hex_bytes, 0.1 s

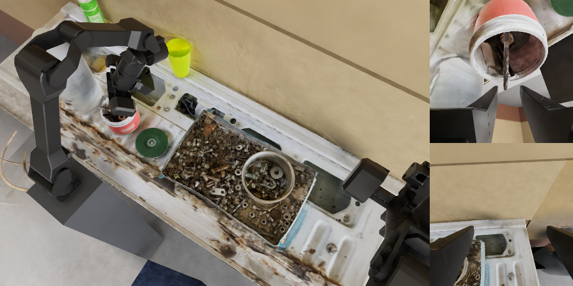R 320 525 152, 47 62 63, 80 1 -60, 86. L -294 790 487, -55 82 -16, 23 -4 -97, 25. Camera 914, 0 91 41, 100 0 0

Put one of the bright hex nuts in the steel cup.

80080080080080080000F7F28017C3800800800B2D
